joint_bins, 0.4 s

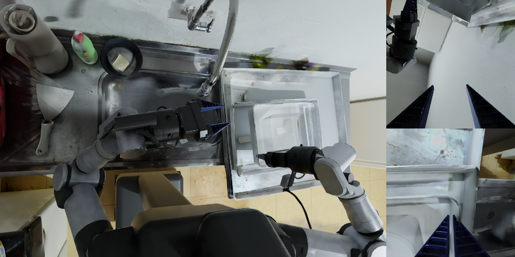R joints 79 -97 -92 -128 60 -80 -70, 212 -331 149, -10 20 -98, -8 98 20, 8. L joints -39 27 -13 -122 84 54 -90, 358 -104 298, 17 -98 -8, 88 19 -44, 58. Camera 304 191 897, 2 -31 -95, 0 -95 31

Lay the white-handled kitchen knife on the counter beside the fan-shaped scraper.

128 128 128 128 128 128 128 0 51 130 59 145 121 122 95 143
